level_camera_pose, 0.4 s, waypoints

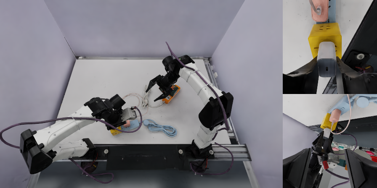R 60 637 379, -52 84 -14, 66 30 -69, 58. L -151 733 239, 23 97 5, 31 -2 -95, 28. Camera 853, 0 86 52, 100 0 0
R515659345448584486566530431058 L462683310523597505531498405028

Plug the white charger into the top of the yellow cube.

R515659345448584486566529431059 L462687310522597506531499405000
